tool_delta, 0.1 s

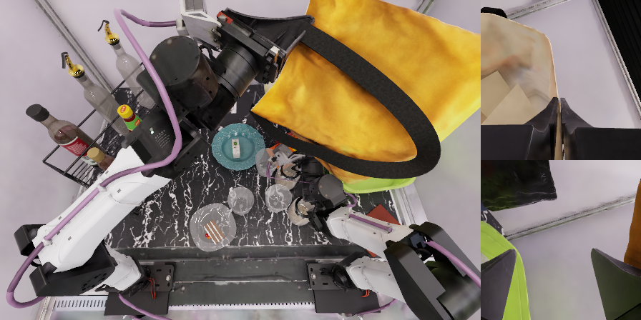R 219 534 343, 3 -19 98, 22 -96 -19, 85. L 81 200 307, 60 -29 75, -1 -94 -35, 4. Camera 780, -2 90 43, 100 2 0

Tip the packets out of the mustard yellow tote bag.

R536489505501497511502 L517521481505509508496
